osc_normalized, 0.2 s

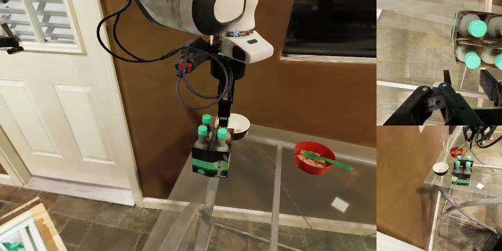R 537 -11 233, -2 -2 -100, 79 61 -3, 43. Camera 150 -310 585, 53 58 -62, 74 -68 -1

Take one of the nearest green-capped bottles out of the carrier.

[0.035, 0.007, -0.013, 0.003, 0.000, -0.039, 0.00]
